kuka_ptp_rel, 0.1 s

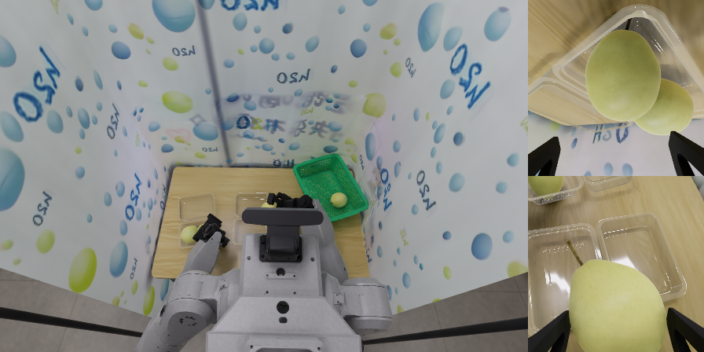R joints 1 -11 19 122 42 -40 81, 437 18 176, 24 67 -71, 97 -22 12, 75. L joints -23 29 -8 -134 -100 -8 88, 359 319 116, 42 40 -82, -83 53 -17, 83. Camera -115 30 1343, 53 2 -85, 3 -100 -1

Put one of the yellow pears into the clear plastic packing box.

R: PTP_REL {A1 0.15, A2 0.05, A3 0.75, A4 -0.23, A5 0.17, A6 0.32, A7 0.33}
R: GRIP(69.6)
L: GRIP(82.6)
